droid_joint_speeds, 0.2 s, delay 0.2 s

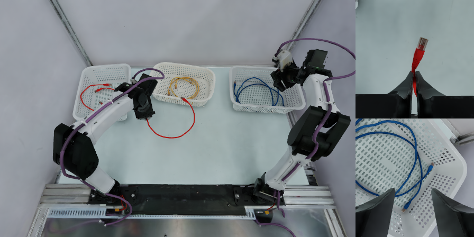R joints -22 108 96 -36 -27 -55, 482 -447 184, 73 19 -66, 53 -76 37, 57. L joints -27 95 79 -56 -15 -38, 315 172 131, 39 8 -92, 24 -97 2, 4. Camera -123 15 854, 51 2 -86, 1 -100 -2

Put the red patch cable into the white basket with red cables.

[0.02, -0.09, -0.13, -0.23, 0.05, -0.48, 0.34, 0.32, 0.10, 0.17, -0.10, -0.04, -0.18, 1.00]
